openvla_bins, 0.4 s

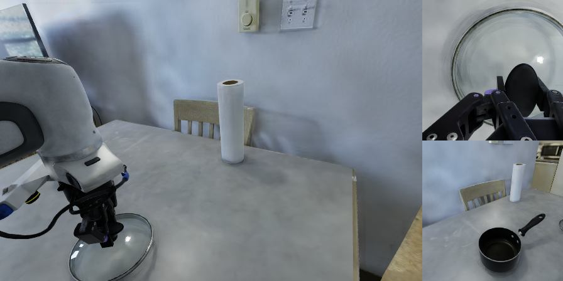R -214 196 436, 6 89 46, -13 -45 88, 36. Camera 428, -7 -88 -47

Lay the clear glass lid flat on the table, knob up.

129 135 132 128 128 128 20
